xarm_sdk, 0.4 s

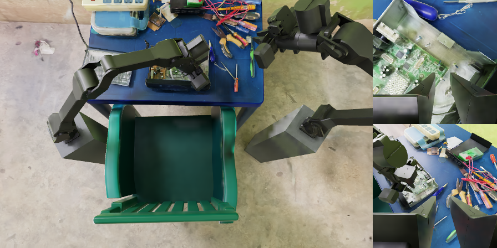R 228 -209 279, 50 57 -66, 75 -66 1, 17. L 234 -27 46, 21 -33 -92, -85 -52 0, 18. Camera -176 10 897, 22 0 -98, -2 -100 -1
right.set_servo_cartesian([227.5, -209.3, 278.8, 179.3, -49.0, 49.5])
right.set_gripper_position(166)
left.set_servo_cartesian([234.5, -26.9, 45.8, -179.9, -23.2, -58.4])
left.set_gripper_position(175)

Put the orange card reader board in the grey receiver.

right.set_servo_cartesian([227.6, -209.4, 278.9, 179.4, -49.0, 49.4])
right.set_gripper_position(167)
left.set_servo_cartesian([237.5, -24.2, 51.0, -179.7, -23.4, -58.3])
left.set_gripper_position(188)
